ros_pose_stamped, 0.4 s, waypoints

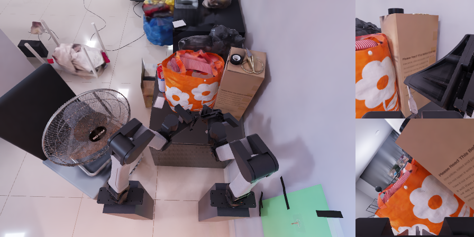R 399 -131 296, 100 -5 0, -3 -65 -76, 22. L 369 -99 260, 63 -78 -4, -78 -63 1, 1. Camera -119 4 1101, 49 0 -87, 2 -100 1
right_pose: {position: {x: 0.3993, y: -0.1311, z: 0.2963}, orientation: {x: -0.634, y: 0.311, z: -0.650, w: 0.281}}
right_gripper: {position: 0.0218}
left_pose: {position: {x: 0.3695, y: -0.0988, z: 0.2602}, orientation: {x: 0.651, y: -0.306, z: 0.626, w: 0.302}}
left_gripper: {position: 0.0012}

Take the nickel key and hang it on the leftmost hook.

right_pose: {position: {x: 0.3897, y: -0.1824, z: 0.3023}, orientation: {x: -0.747, y: 0.186, z: -0.617, w: 0.162}}
right_gripper: {position: 0.0221}
left_pose: {position: {x: 0.2545, y: -0.0905, z: 0.2875}, orientation: {x: 0.528, y: -0.466, z: 0.656, w: 0.270}}
left_gripper: {position: 0.0000}
